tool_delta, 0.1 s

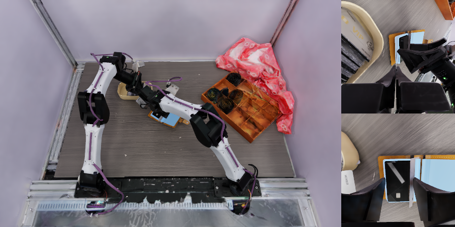R -64 934 552, 15 80 57, 84 21 -51, 58. L -154 876 608, 76 65 -4, 60 -71 -37, 1. Camera 966, -1 87 49, 100 2 0

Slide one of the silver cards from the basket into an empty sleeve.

R499504497502500501497 L500500500500500500499
